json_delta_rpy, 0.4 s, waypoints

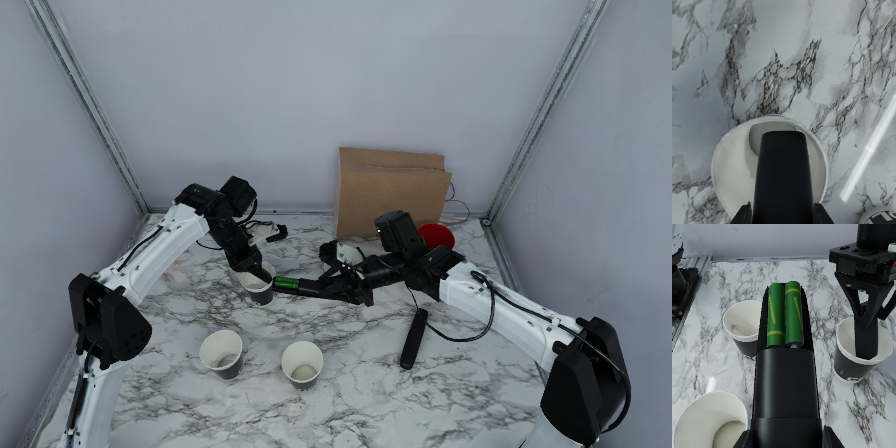R 303 -24 251, 0 89 -45, 100 0 -1, 33. L 422 147 161, 10 -28 -95, -89 -45 4, 31. Camera -88 -29 853, 68 -2 -73, -1 -100 2

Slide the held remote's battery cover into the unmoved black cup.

{"right": {"position": {"x": -0.1, "y": 0.0, "z": 0.1}, "rotation": {"roll": 0.6, "pitch": -0.4, "yaw": -0.4}, "grip": 0.00}, "left": {"position": {"x": 5.9, "y": 2.1, "z": -60.0}, "rotation": {"roll": 9.5, "pitch": 2.7, "yaw": 3.0}, "grip": 0.00}}
